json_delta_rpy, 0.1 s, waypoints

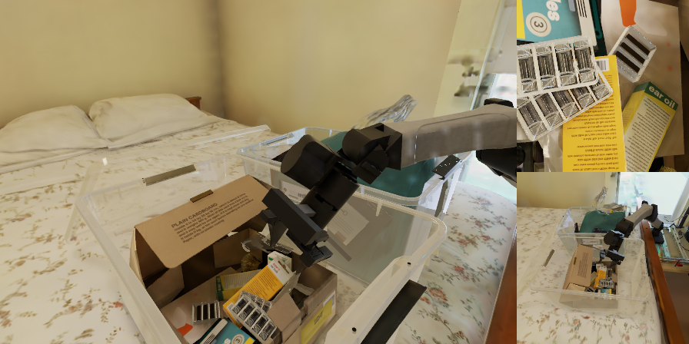R 382 453 80, 32 48 -82, 93 1 36, 68. Camera 106 770 445, 68 -61 -41, -67 -74 -1

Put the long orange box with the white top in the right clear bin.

{"arm": {"position": {"x": 10.0, "y": 11.2, "z": -30.0}, "rotation": {"roll": -2.8, "pitch": -2.2, "yaw": 3.1}, "grip": 0.93}}
